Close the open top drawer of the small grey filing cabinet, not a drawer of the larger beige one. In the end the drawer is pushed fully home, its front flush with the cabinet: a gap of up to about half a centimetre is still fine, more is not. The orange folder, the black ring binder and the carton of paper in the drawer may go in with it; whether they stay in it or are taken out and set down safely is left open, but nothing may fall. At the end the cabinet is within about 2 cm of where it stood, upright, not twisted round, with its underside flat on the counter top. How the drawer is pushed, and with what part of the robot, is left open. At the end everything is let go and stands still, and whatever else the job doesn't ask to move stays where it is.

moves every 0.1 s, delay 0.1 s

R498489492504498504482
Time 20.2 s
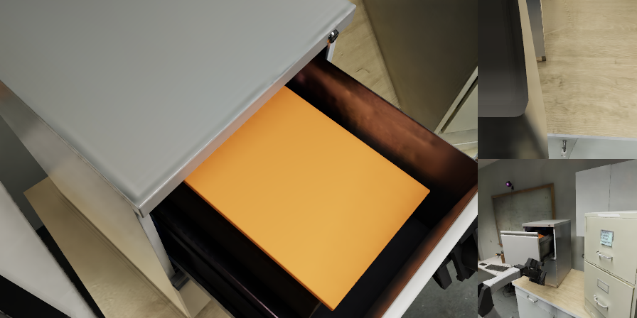C562 R589731323451566557575500566073

R496479484508496509482
R495463471512495514474
R493458461513494515489
R492461458511494515472
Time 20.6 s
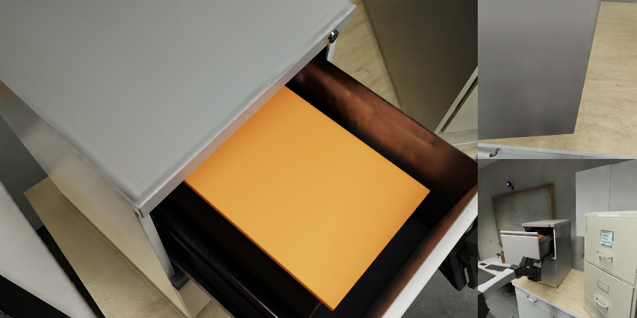C562 R588717315439549562571500570029

R492466461510496514490
R491469466509497513472
R489468469509498512489
R480466478509499512494
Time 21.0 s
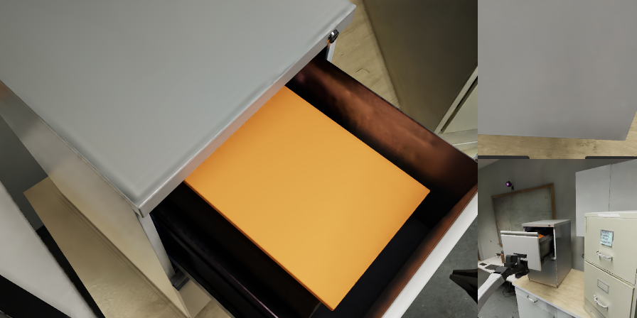C562 R584700300424527560562501578000

R473462487510500513500
R471468503509502513500
R472477515508503511500
R475488520507503508500
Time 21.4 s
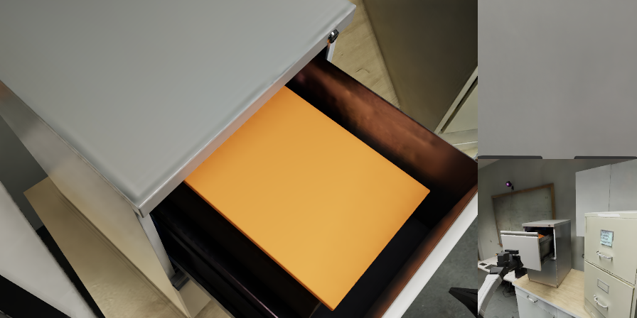C562 R577688295419508558558502581000

R476498519505502504500
R481506515504501501500
R483513513
R485516511501500497500
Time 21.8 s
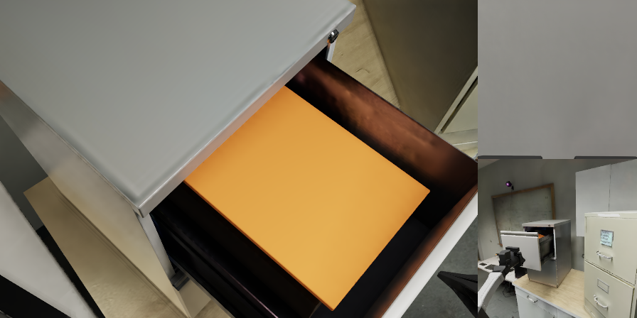C562 R572683299420499560560503580000

R483520512500500495500
R482523511499499494500
R482524510499499494500
R484522510499499494500
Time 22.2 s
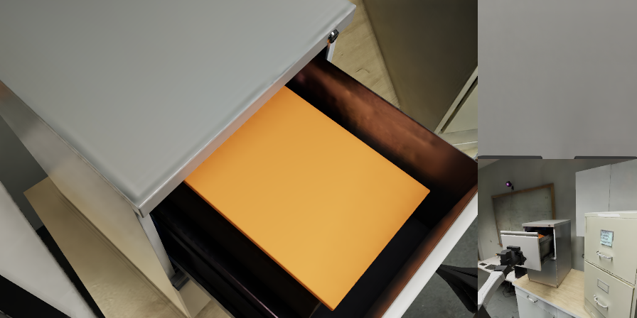C562 R570683302421498561561502579000

R486521508499498495500
R488521507499499495500
R489520505499499495500
R490521504499498494500
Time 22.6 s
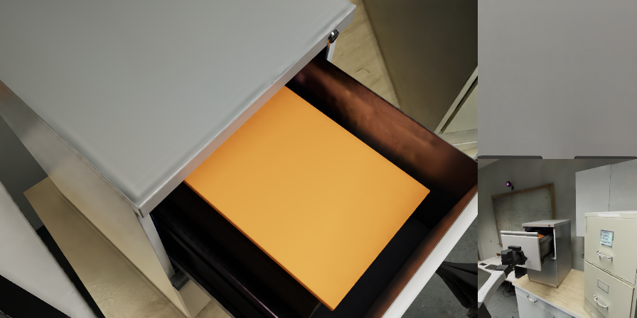C562 R569683303421497561561503579000

R490523504499498493500
R490523504499499493500
R491522503498499494500
R494518502498499495500
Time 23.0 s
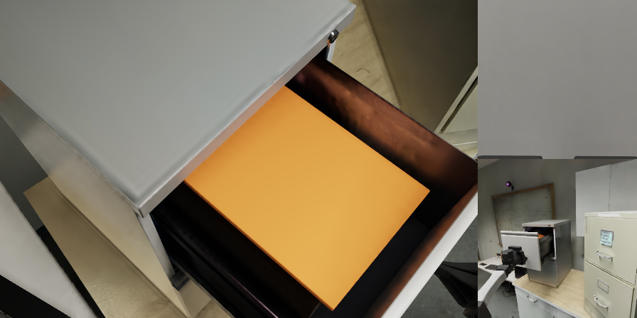C562 R568683303420497560560501580000

R494518502498499495500
R496516501498499495500
R498515500498499496500
R498514500498500496500
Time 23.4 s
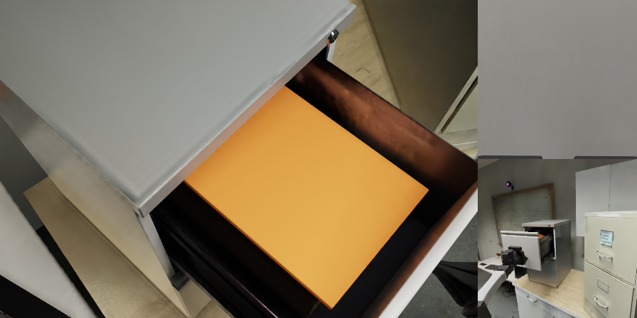C562 R567684304420496560560501580000

R499513500498500496500
R499511500498500496500
R500510500498500496500
R500509500498500496500
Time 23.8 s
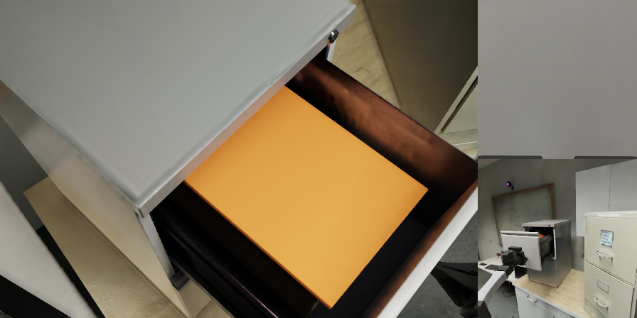C562 R567685303420498559559501580000

R500507500498500497500
R501503500
hold
R501497500
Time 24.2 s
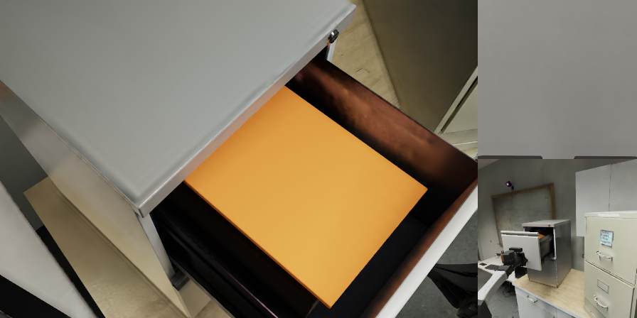C562 R567688304419502559559500581000

R501494500
R501494500
R501494500
R501494500
R500495501
R500496501
R500495501
R493495507501501503500
R486496513502501503500
R476495522503501505500
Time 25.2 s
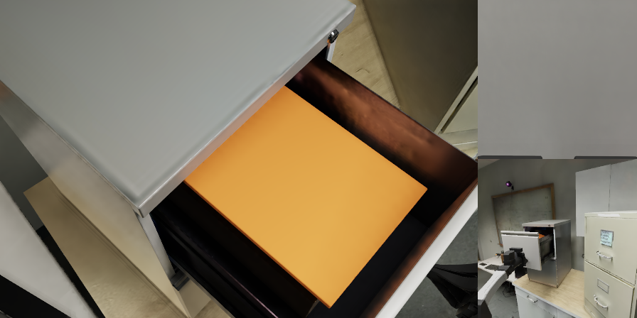C562 R566689304419503559559500581000

R466495530504502506500
R467495530504502505500
R465495531504502505500
R466495531504501505500
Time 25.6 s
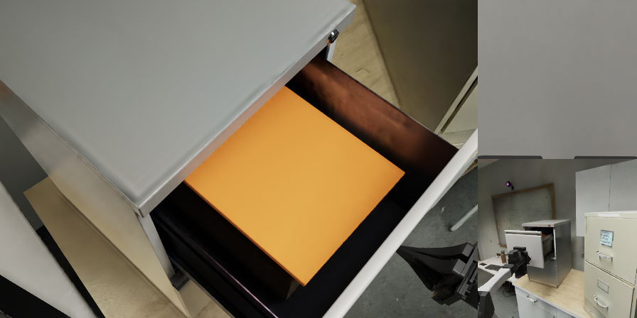C562 R557689313420499561561500580000

R466494529504501505500
R465495530504500505500
R464496530504500505500
R465496529504500504500
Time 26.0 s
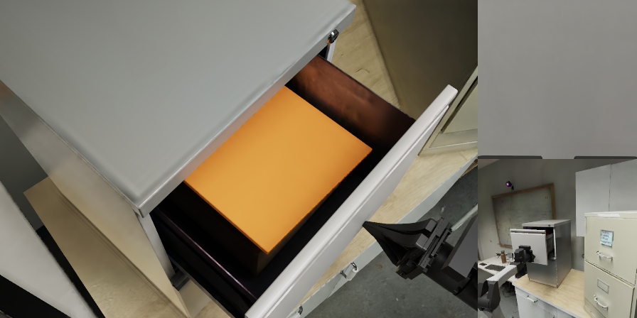C562 R546689323421494562562501579000

R465496530504500504500
R464496530504500504500
R464496529504500504500
R464496530505500505500
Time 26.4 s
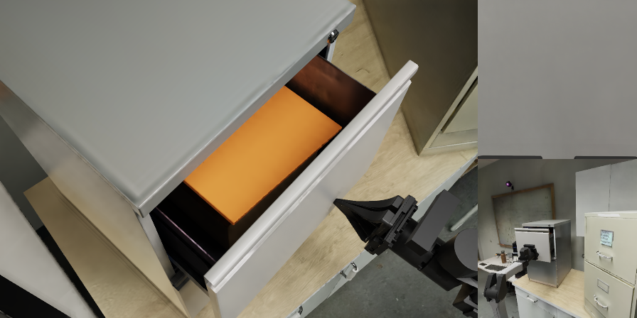C562 R535690332422491562562501578000

R465496528505500504500
R469496524504500504500
R474497521504500503500
R478496517504500503500
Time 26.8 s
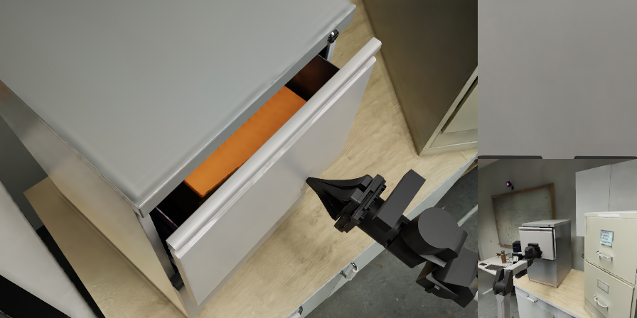C562 R526690341423486563563502577000

R481496514503499502500
R485496510503499502500
R487497509503499502500
R488497507503499501500
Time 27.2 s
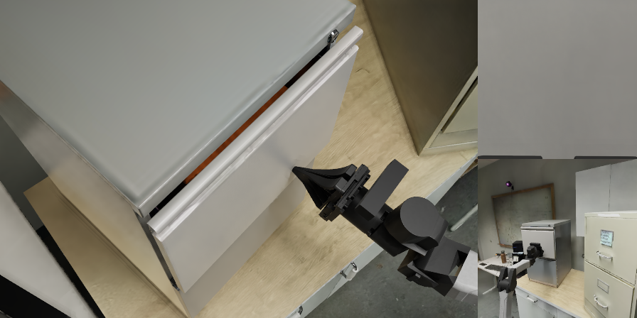C562 R522690345424484563563502577000

R488496507503500501500
R489496507
R490497506
R490496505
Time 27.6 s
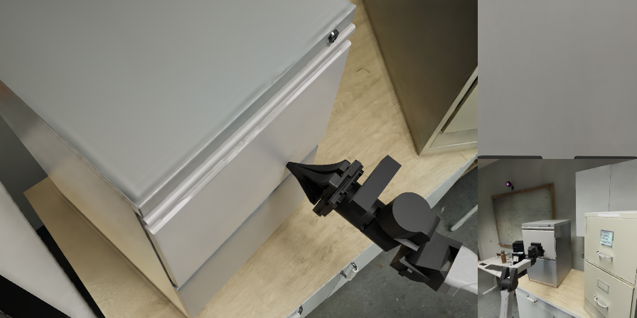C562 R519690347424483563564502577000

R491496505
R492496504502499501500
R494497502
R494497502
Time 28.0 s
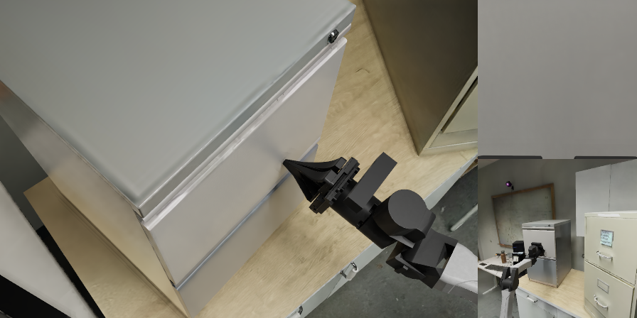C562 R519690348424484563564501577000

R494497502503499501500
R494497502
R494497502
R494497502
R494497502
R494496502503499501500
R494497502
R494497502
R494497502
R494497502
R494497502
R503494494503499501530
R513492486502499501530
R525482476502500502540
R539467470503502502540
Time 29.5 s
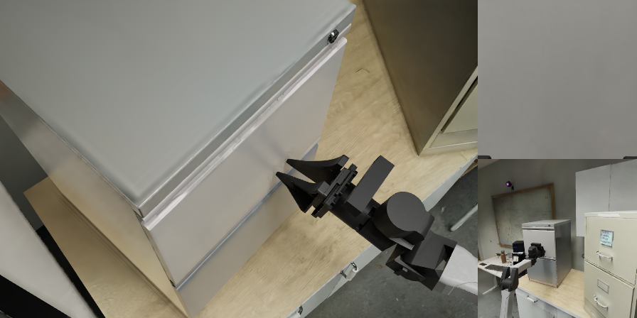C562 R519697346422489561561501579039

R544438465505502507535
R538427472508502510514
R528436480508503511500
R524452480506502507500
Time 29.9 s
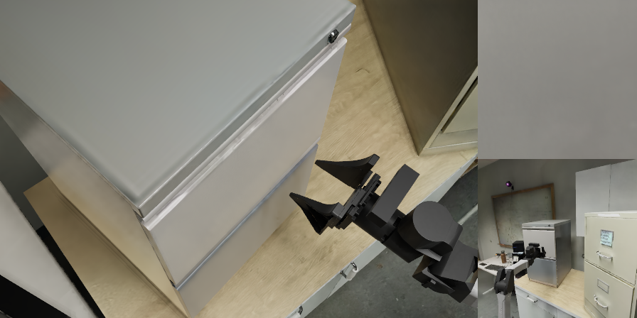C562 R528686339422486561562501579072

R516470485504502504500
R514474486503502503500
R513472487504502504500
R513471487504502505500
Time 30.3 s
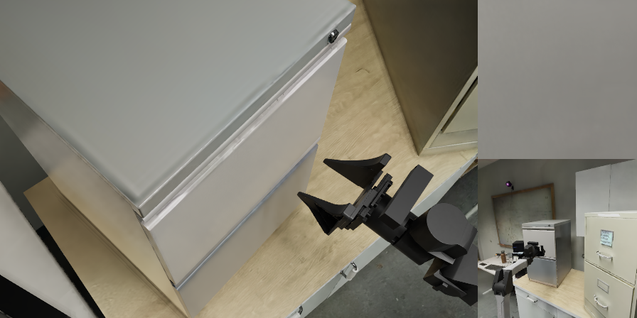C562 R529686339422488561562501579072

R513469487505502506500
R513468487505502506500
R512470489505502506500
R509477494504501505500
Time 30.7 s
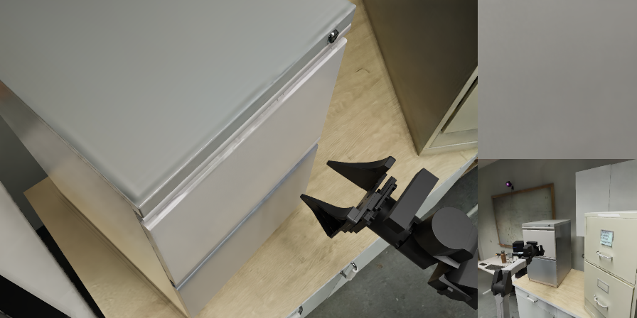C562 R531681336423484562562500578072

R504489499502501503500
R499499502
R497504503
R496504503
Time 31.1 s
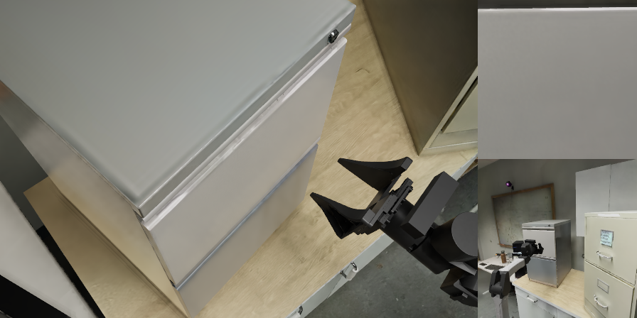C562 R533677335424481562563501577072

R496504502
R496505502
R496505502
R496506502
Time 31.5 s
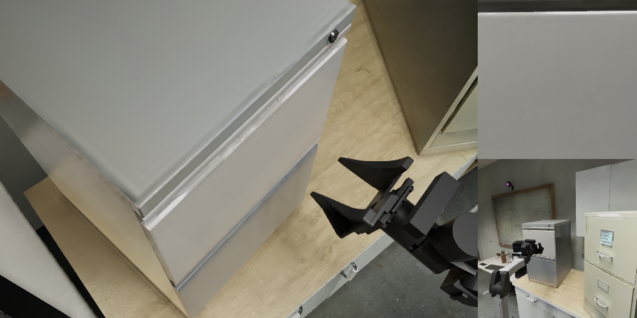C562 R533676335424480562563501577072

R496507502
R497506502
R497506502
R498504501
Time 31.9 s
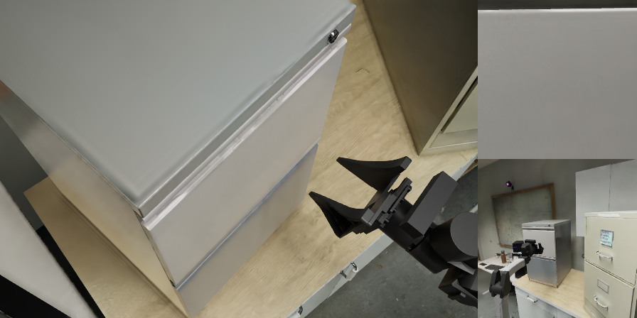C562 R532678335424481562563501577072

hold
hold
hold
hold
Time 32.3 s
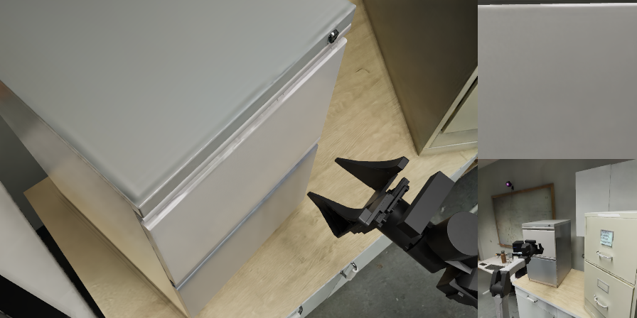C562 R532678336424481562563501577072

hold
hold
hold
hold
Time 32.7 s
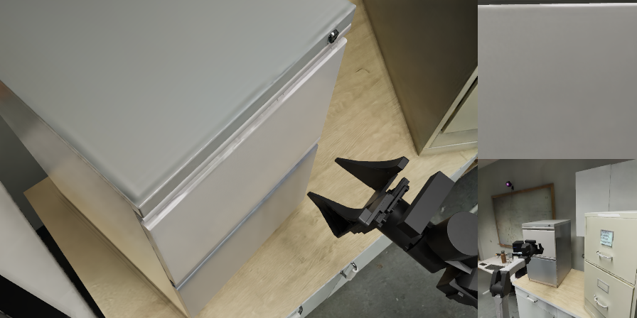C562 R532678336424481562563501577072

hold
hold
hold
hold
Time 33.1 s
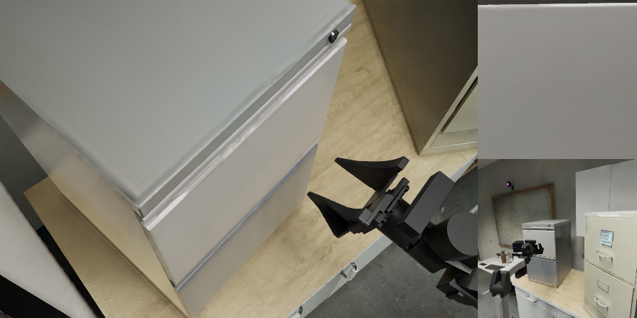C562 R532678336424481562563501577072

hold
hold
hold
hold
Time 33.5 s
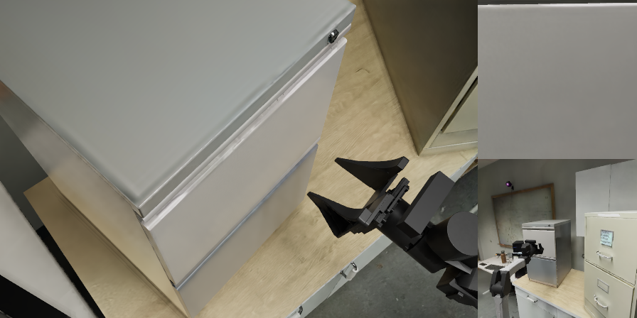C562 R532678336424481562563501577072

done
